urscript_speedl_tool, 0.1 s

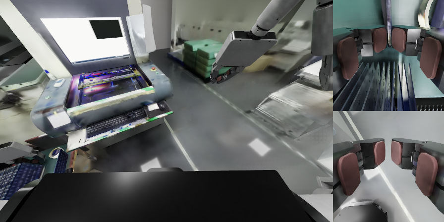R 314 307 538, 4 88 47, 99 1 -11, 23. L -1004 842 204, 0 100 0, 92 0 39, 17. Base. Camera 858, 1 74 67, 100 -1 0

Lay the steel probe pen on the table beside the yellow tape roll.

speedl(in_tool([0.000, 0.000, 0.000, 0.00, 0.00, 0.00]), a=5) # right
rq_move(198) # right
speedl(in_tool([0.002, 0.021, 0.027, -0.02, 0.00, 0.02]), a=5) # left
rq_move(214) # left
set_base([0.000, 0.000, 0.00])
